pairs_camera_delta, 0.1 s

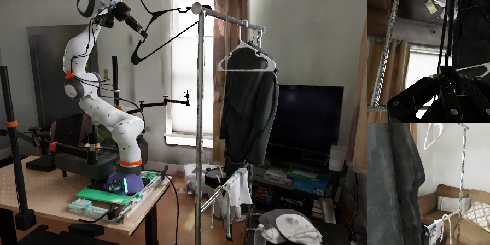R -171 -382 1167, 72 69 7, 12 -22 97, 7. Camera 1017, 0 -97 -23

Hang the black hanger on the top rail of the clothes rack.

position x=+18 y=+14 z=+4 rotation rx=+1.9 ry=+0.1 rz=+12.6 grip=-7
